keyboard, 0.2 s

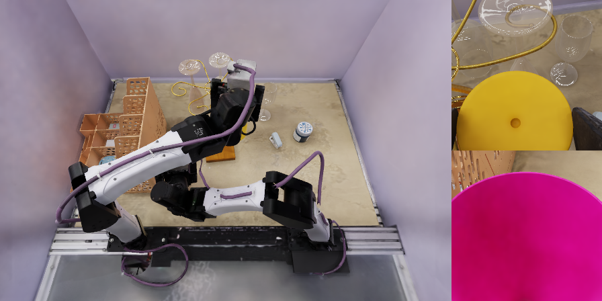R -174 724 337, -26 23 94, 96 14 23, 79. L 36 493 441, 17 22 96, 98 1 -17, 76. Camera 859, 0 88 48, 100 0 0

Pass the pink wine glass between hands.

R> a1 f3 s12 k3 j2 x13 L> a1 f4 x16
